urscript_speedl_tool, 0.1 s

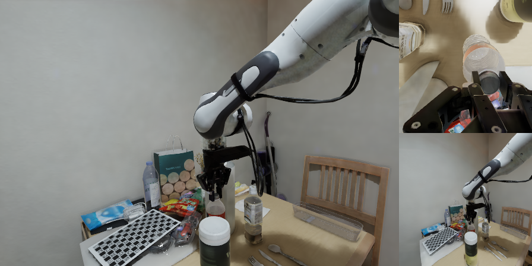R 42 315 628, 1 100 -2, -81 0 -59, 30. Camera 539, -1 15 99, 100 4 0

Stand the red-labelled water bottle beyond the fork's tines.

speedl(in_tool([0.016, -0.120, 0.007, 0.00, 0.00, 0.00]), a=5)
rq_move(255)
